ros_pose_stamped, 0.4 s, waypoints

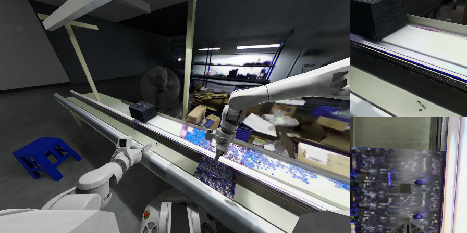R 272 -228 166, 1 1 -100, 86 -51 1, 0. L 311 239 256, 89 0 -46, 0 -100 0, 119. Base. Camera -117 26 709, 86 0 -51, 0 -100 0
right_pose: {position: {x: 0.2721, y: -0.2282, z: 0.1657}, orientation: {x: 0.868, y: 0.496, z: 0.007, w: 0.000}}
right_gripper: {position: 0.0000}
left_pose: {position: {x: 0.3110, y: 0.2388, z: 0.2560}, orientation: {x: -0.853, y: -0.001, z: -0.521, w: 0.001}}
left_gripper: {position: 0.1185}
base: {forward: 0.0000, left: 0.0000, turn_left: 0.000}

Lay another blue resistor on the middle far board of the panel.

right_pose: {position: {x: 0.2783, y: -0.2468, z: 0.1622}, orientation: {x: 0.920, y: 0.391, z: 0.005, w: -0.001}}
right_gripper: {position: 0.0240}
left_pose: {position: {x: 0.3110, y: 0.2388, z: 0.2560}, orientation: {x: -0.854, y: 0.000, z: -0.521, w: 0.002}}
